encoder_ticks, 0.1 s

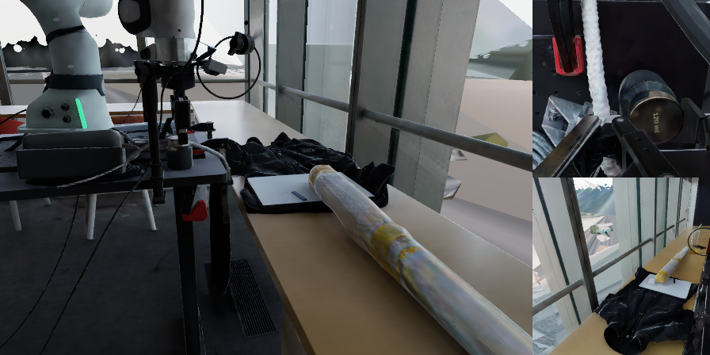R joints -30 3 -8 -168 7 172 131, 247 -209 176, 1 0 -100, 7 -100 0, 49. Camera 243 -1041 357, 23 92 -32, 97 -24 1
1702,2081,1961,131,2129,4003,3536,49

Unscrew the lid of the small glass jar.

1692,2113,1962,127,2097,3997,3408,9
